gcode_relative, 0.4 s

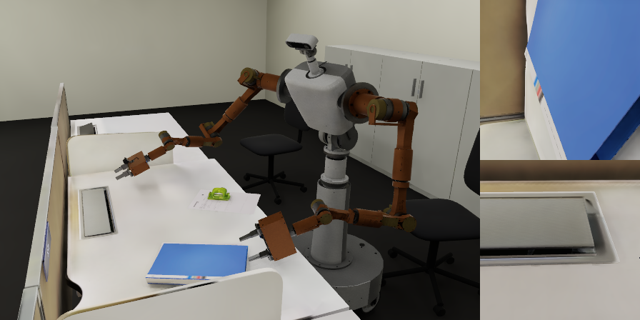R 908 -561 83, 88 -24 -40, -26 -96 0, 83. L 773 331 77, 83 -43 -36, -37 7 -93, 83. Base. Camera 1508 1360 858, -53 -78 -34, -83 56 0

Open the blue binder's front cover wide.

T1 G91 G1 X0.0 Y0.0 Z0.0 A0.0 B0.0 C0.0 S84.0
T2 G91 G1 X7.6 Y9.3 Z-21.3 A0.6 B-1.1 C0.0 S84.0
